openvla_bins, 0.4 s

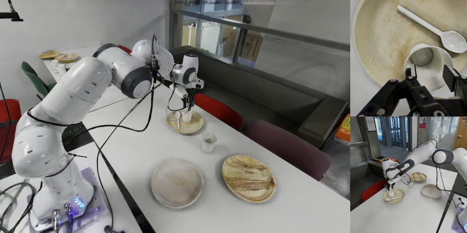R 76 -57 1119, -2 78 62, -55 -53 65, 44. Camera 765, 3 -78 -63

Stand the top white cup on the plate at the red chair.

128 134 134 128 128 128 126
